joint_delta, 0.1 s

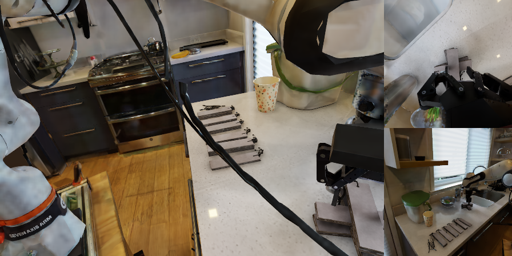R joints -32 29 -8 -91 5 119 -72, 534 -422 61, -2 1 -100, -49 87 2, 62. Camera 241 -516 369, 33 80 -49, 87 -46 -17

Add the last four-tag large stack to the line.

R498515503495505534492499
